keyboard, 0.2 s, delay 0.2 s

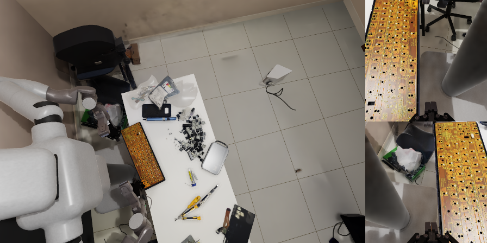R -245 1083 -66, -30 70 65, 90 -1 43, 0. L -347 1083 145, 30 70 -65, -91 0 -43, 0. Camera 1132, 1 97 22, 100 -1 0

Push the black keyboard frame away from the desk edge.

R> d2 f5 w1 L> d2 f5
